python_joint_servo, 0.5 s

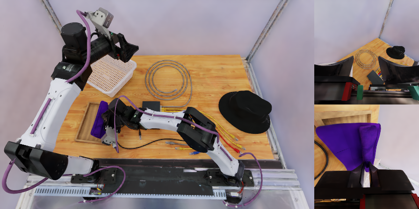R joints 65 132 98 -3 -17 -103, 254 281 92, 5 82 -57, 3 56 82, 12. L joints -13 80 87 -11 29 -1, 404 131 420, 74 -67 -7, -66 -75 6, 84. Camera -113 8 855, 50 2 -86, 2 -100 -1
right.servo_j([1.135, 2.306, 1.717, -0.044, -0.303, -1.803])
right.gripper.move(0.012)
left.servo_j([-0.219, 1.398, 1.520, -0.194, 0.513, -0.018])
left.gripper.move(0.084)

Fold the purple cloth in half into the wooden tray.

right.servo_j([1.186, 2.709, 2.277, -0.198, -0.245, -1.750])
right.gripper.move(0.009)
